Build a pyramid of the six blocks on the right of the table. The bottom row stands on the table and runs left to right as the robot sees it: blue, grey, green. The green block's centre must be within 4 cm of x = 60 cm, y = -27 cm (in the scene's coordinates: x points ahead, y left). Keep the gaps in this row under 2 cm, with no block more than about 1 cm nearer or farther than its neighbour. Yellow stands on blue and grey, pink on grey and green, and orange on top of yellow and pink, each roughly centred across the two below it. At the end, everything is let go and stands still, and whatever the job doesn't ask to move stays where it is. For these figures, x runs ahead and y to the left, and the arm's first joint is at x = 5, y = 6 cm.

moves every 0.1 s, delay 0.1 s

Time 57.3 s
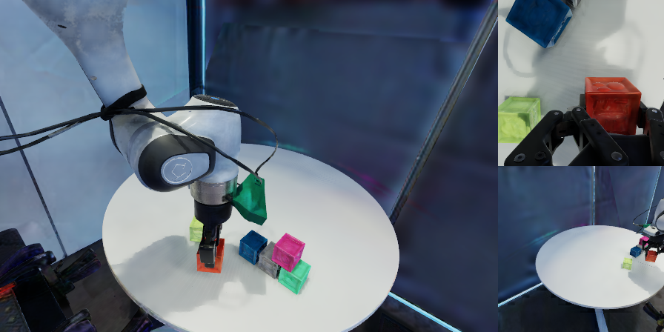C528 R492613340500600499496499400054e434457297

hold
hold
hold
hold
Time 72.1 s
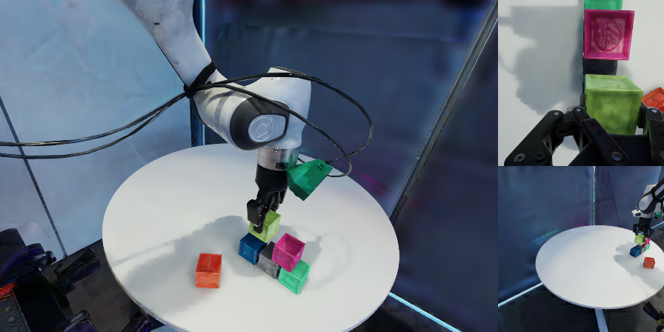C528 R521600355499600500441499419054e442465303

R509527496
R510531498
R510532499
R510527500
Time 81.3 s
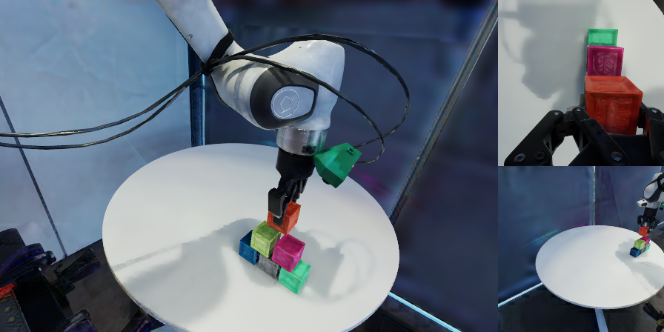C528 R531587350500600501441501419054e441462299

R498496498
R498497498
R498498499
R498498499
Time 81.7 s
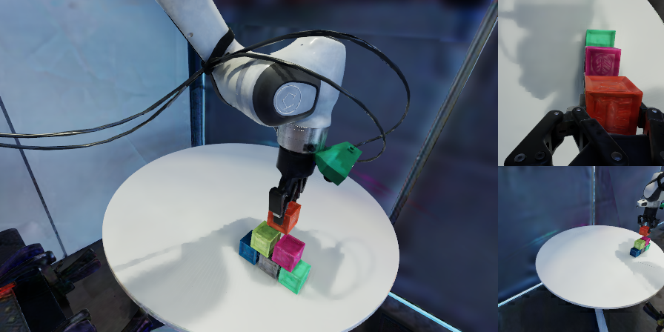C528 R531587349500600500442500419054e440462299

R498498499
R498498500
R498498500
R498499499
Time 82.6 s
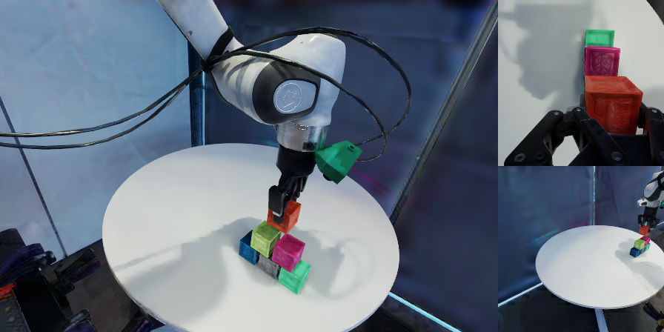C528 R531586349500600500441500419054e440462299

hold
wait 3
R501506500
R501512500
R502520500
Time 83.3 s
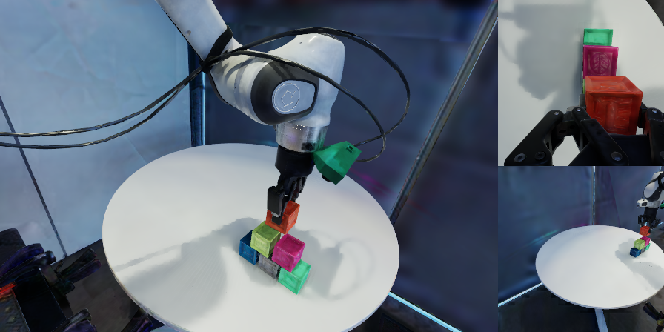C528 R530587349499600500441499419054e440462299

R504526501
R506530502
R507531503
R508527503
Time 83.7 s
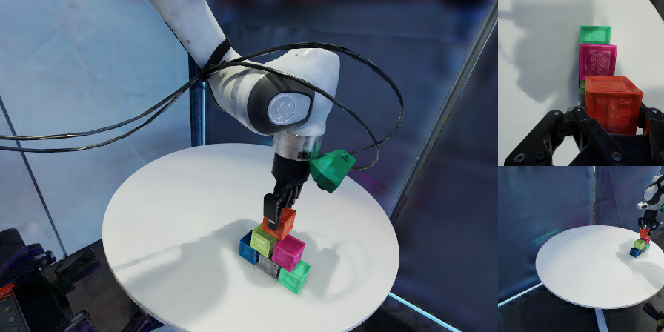C528 R529591348499600500441499419054e441463299

R508522503
R509515503
R509510503
R509507503
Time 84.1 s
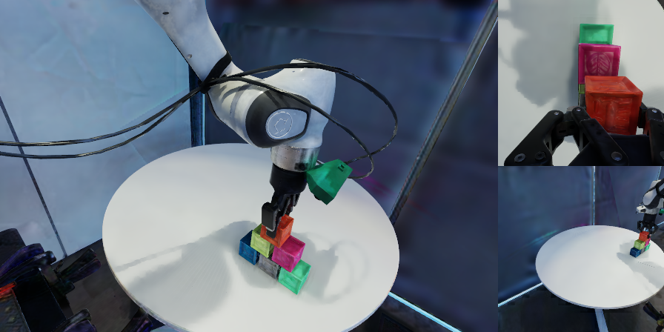C528 R528596348498600500441499419054e443465300

R509507503
R509507503
R508507502
R507505502
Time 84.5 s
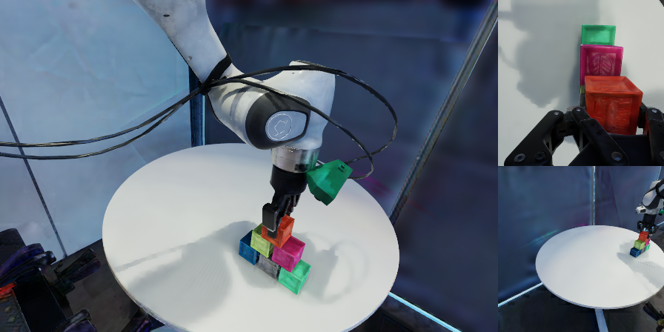C528 R529597349499600500441500419054e443465300

R505503502
R504501502499500500535
R502501501499500500535
R500501500499500501535
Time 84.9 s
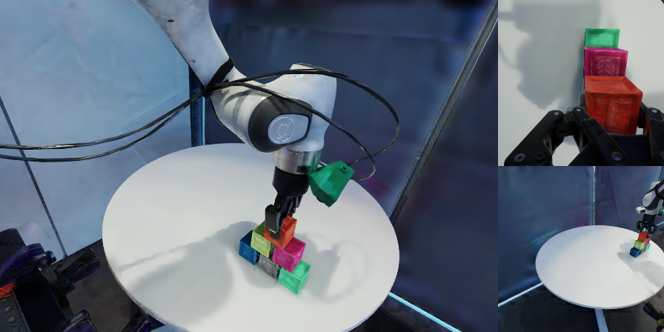C528 R531597349500600500441500419058e444466301

R498501500500500501527
R498492500500500501518
R498484500500500500509
R494465499
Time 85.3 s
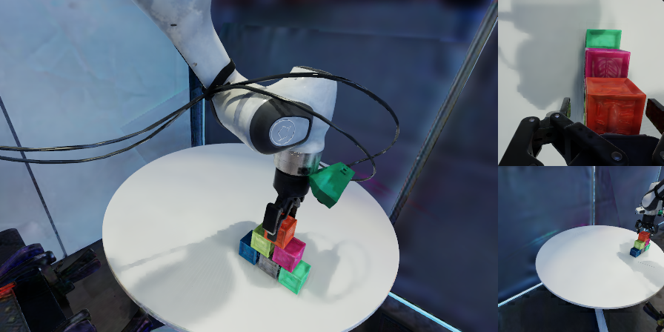C528 R532598350501600500441501419088e444466301

R489447497
R478432493
R467424491
R460432489
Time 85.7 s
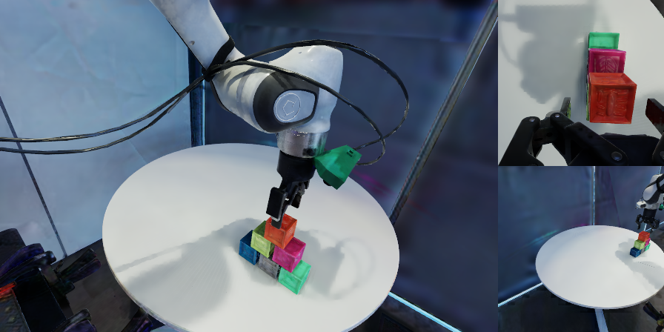C528 R532584350502600500441501419088e439461299

R455443489
R459460489
R464474491500501503500
R472486493501501503500
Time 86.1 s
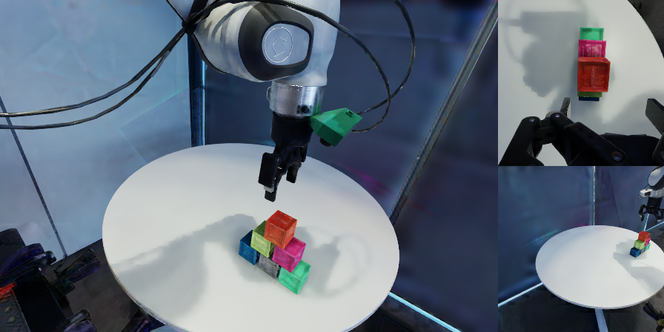C528 R525569348502600499442501419088e430454295

R477493495501501503500
R481496496501501503500
R483496497501500503500
R484495498
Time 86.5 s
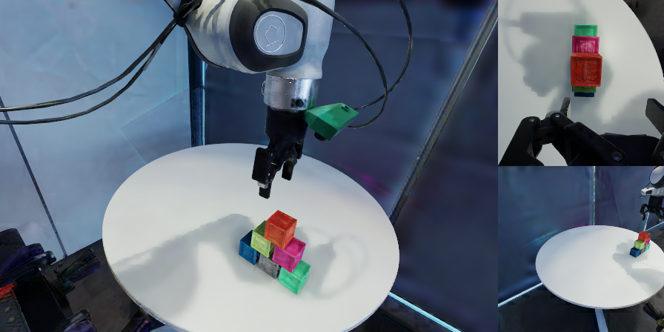C528 R523569347502600499441500419088e428452294

R485495498
R487495498
R490495498
R495497498
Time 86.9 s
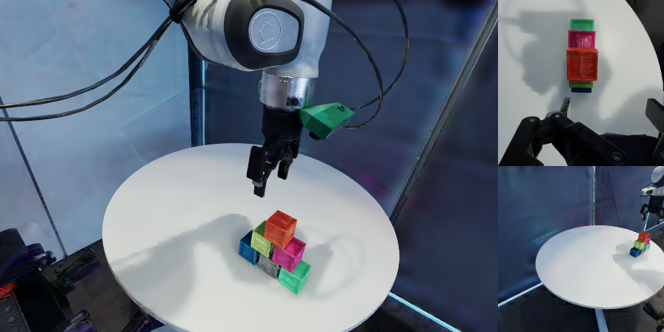C528 R520568347500600499441499420088e427452294

R498499498
R501501498
R502502499
R503502500
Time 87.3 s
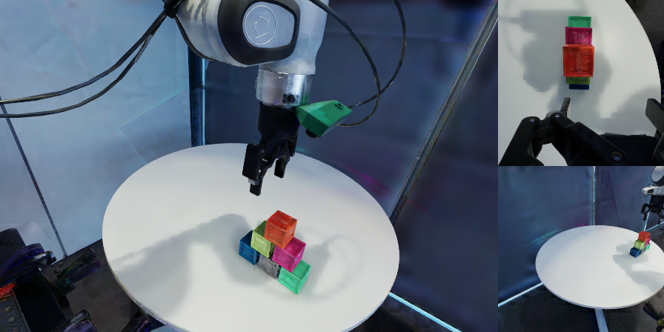C528 R519567346499600499441499419088e425451293

R503501501
R502501502
R502501502
R502501502
R503501501
R503501501
R503501501
R503501501
R503501501
R503501501
R502501501
R502500501
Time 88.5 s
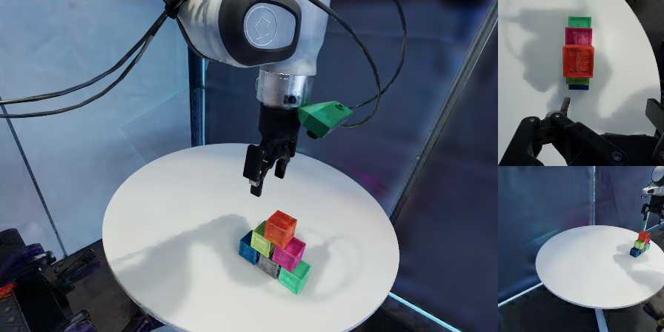C528 R519567346499600500441499419088e425451293

hold
hold
hold
hold
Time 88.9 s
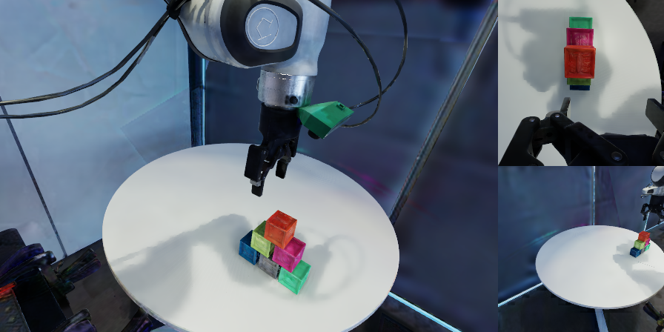C528 R520567347500600500441499419088e426451293

hold
hold
hold
hold
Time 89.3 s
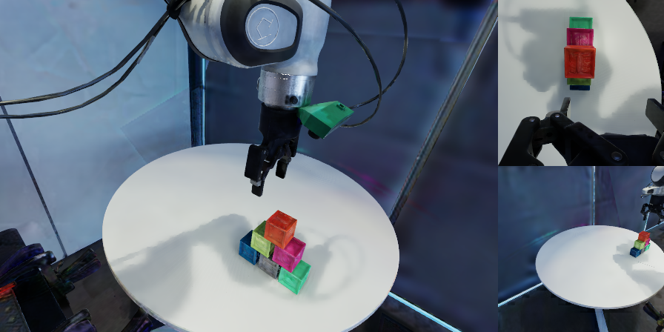C528 R520567347500600500441499419088e426451293

hold
hold
hold
hold
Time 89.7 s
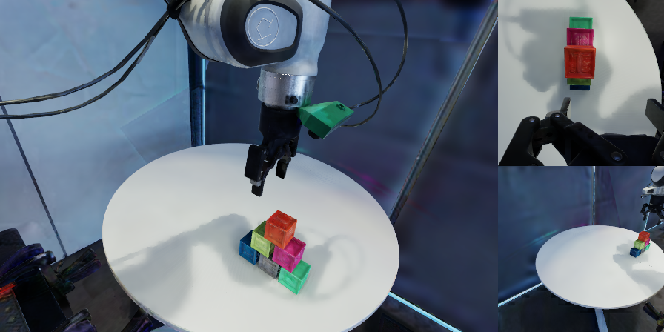C528 R520567347500600500441499419088e426451293

hold
hold
hold
hold
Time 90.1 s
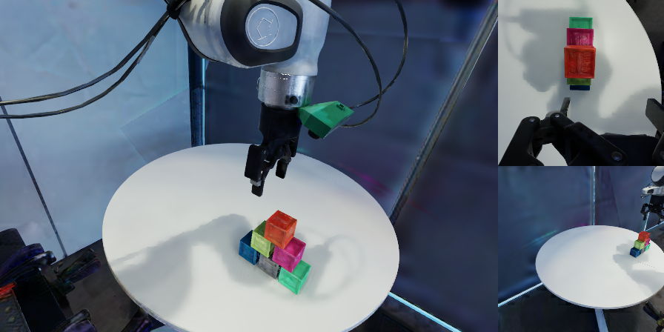C528 R520567347500600500441499419088e426451293

done
